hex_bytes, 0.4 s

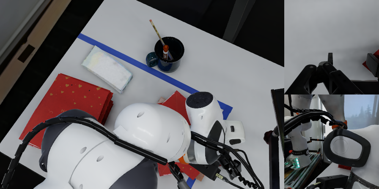R 257 1194 268, 33 88 -34, -63 47 62, 62. Camera 1251, 0 91 40, 100 0 0

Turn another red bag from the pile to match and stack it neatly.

7FF90974D8008008004CF
